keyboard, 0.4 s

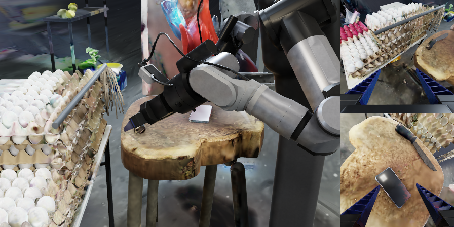R 117 491 1412, -52 83 -18, -66 -25 71, 103. L -82 399 918, -65 57 50, 61 1 79, 103. Camera 586, 0 38 93, 100 0 0

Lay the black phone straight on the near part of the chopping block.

R> d6 f22 w3 i11 q18 l16
